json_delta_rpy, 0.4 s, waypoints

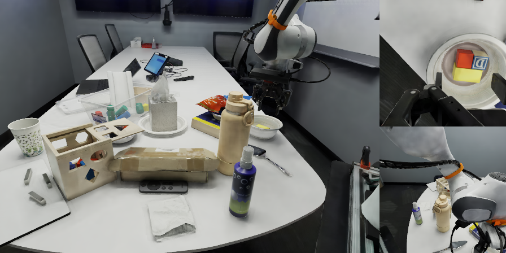R 399 -296 122, 0 -3 -100, 100 -4 0, 67. Camera 189 568 450, 50 -75 -44, -82 -57 3

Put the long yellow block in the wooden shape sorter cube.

{"arm": {"position": {"x": 17.0, "y": -32.8, "z": -31.6}, "rotation": {"roll": -3.3, "pitch": -1.4, "yaw": -6.6}}}
